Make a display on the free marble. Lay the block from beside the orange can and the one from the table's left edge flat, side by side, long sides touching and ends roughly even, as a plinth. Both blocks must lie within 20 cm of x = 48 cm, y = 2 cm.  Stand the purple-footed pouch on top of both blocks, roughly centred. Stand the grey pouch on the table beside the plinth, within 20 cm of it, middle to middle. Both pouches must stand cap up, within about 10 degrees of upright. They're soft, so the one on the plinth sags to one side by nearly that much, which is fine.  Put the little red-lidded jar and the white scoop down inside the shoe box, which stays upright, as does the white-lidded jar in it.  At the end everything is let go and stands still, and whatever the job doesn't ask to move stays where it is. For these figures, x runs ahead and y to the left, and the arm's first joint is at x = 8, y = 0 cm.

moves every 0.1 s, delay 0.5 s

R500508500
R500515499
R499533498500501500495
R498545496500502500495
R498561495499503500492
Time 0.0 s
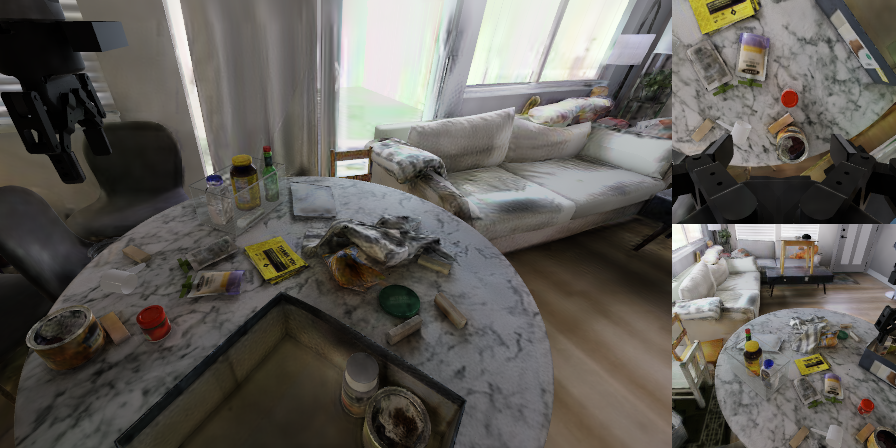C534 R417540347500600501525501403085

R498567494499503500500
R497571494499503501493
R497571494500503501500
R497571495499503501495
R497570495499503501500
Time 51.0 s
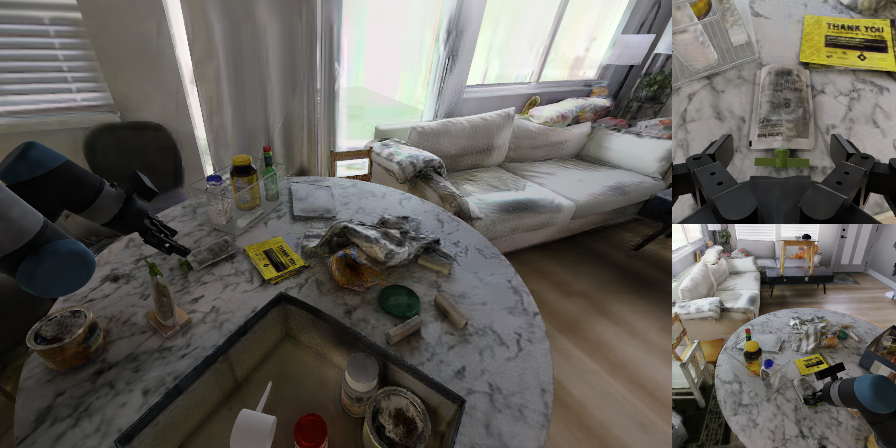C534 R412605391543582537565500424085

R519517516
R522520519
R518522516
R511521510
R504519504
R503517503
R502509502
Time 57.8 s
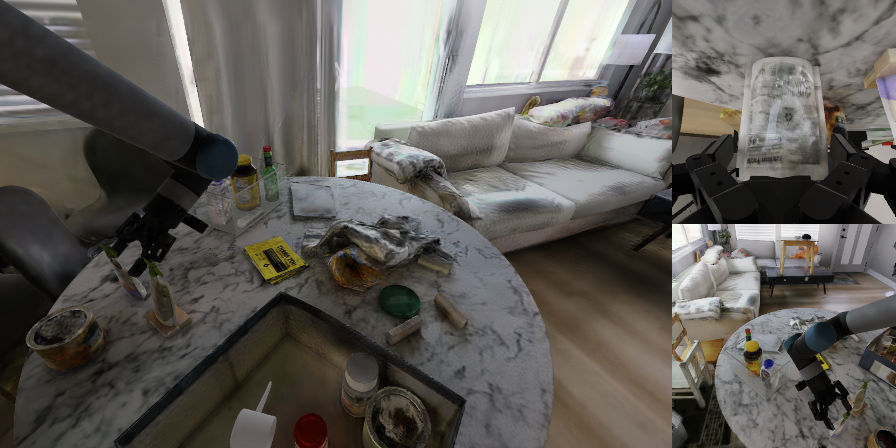C534 R391601368451555432581500441085

R508482511
R504491505
R502496503
hold
R501499501
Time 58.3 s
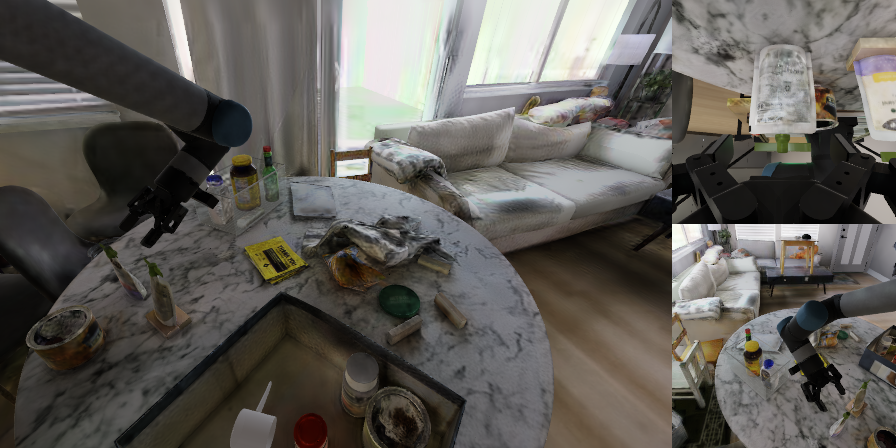C534 R397589376450554432581500441085

R501499501
R501499501
hold
hold
hold
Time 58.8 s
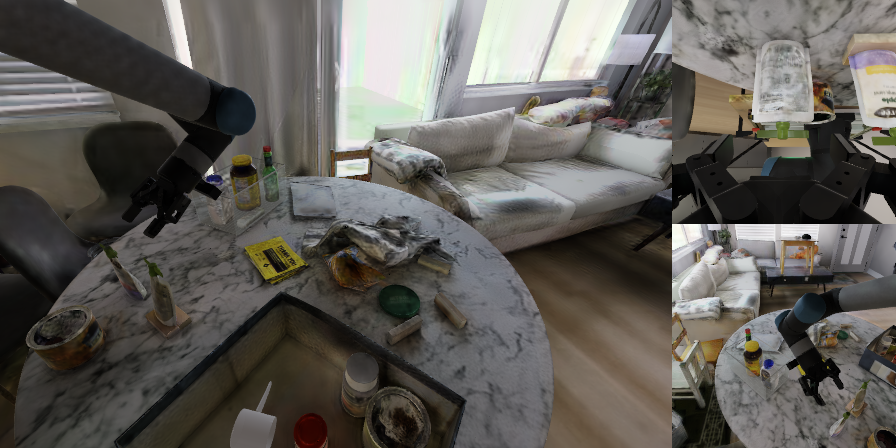C534 R398585377450554432581500441085

hold
hold
hold
hold
hold
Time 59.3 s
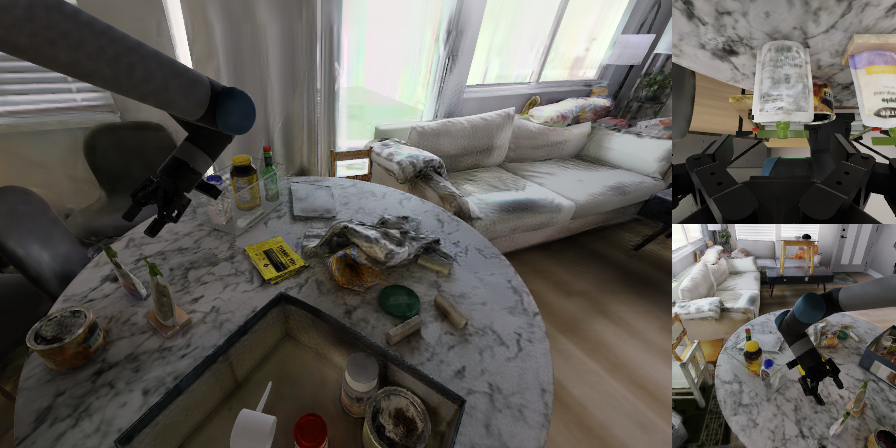C534 R398585378450555432581500441085

hold
hold
hold
hold
hold
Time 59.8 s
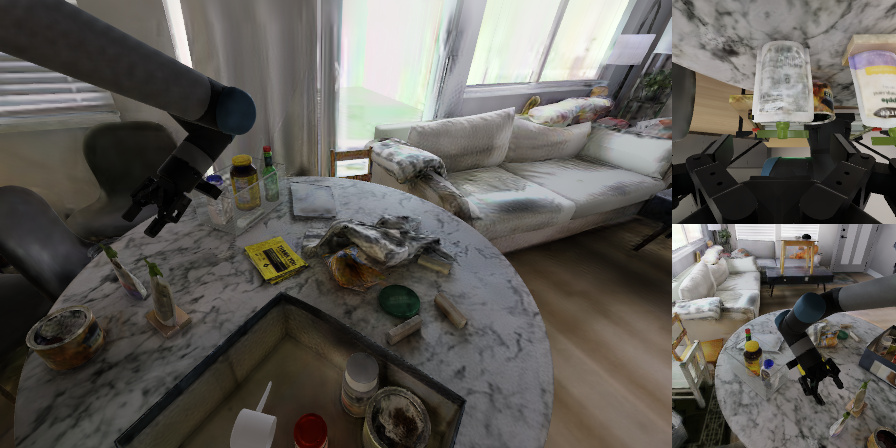C534 R398585378450555432581500441085

done
